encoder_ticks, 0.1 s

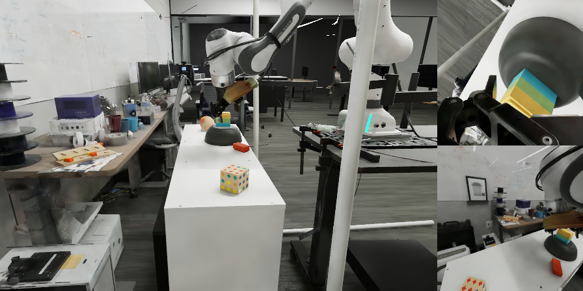R joints 44 38 -36 -107 -6 123 69, 575 29 122, -16 -46 -87, 77 50 -41, 88. Camera 641 1076 321, -2 -95 -30, -100 2 1
2551,2476,1642,835,1977,3445,2830,88

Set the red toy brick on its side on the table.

2507,2503,1690,906,1976,3368,2677,88
